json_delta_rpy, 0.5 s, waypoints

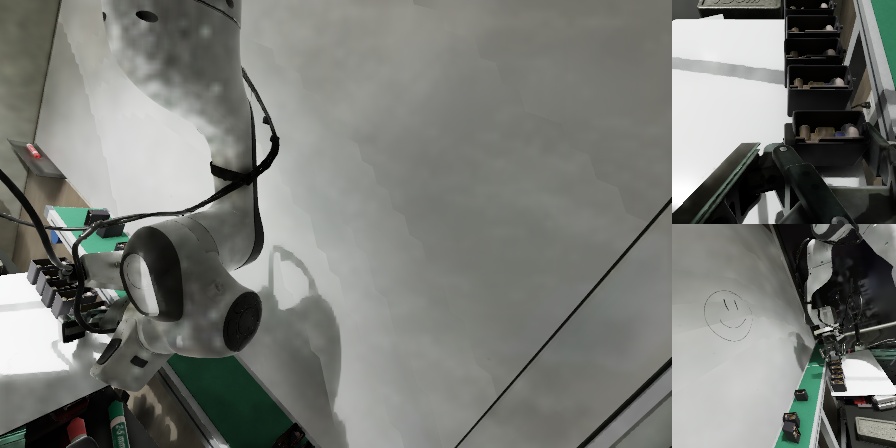R 338 -14 79, -1 80 -60, 100 -1 -2, 50. Camera 92 -425 511, 91 34 -23, 41 -79 45

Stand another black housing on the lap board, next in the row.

{"arm": {"position": {"x": -4.6, "y": 7.2, "z": 1.8}, "rotation": {"roll": 1.2, "pitch": 0.5, "yaw": 0.5}, "grip": 0.11}}
